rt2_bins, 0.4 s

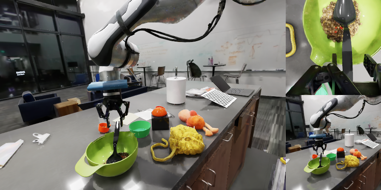R 556 191 134, -19 13 -97, 63 77 -2, 51. Camera 106 410 382, 74 -62 -26, -66 -75 -6

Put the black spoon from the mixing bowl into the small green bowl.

0 124 131 111 129 127 130 109
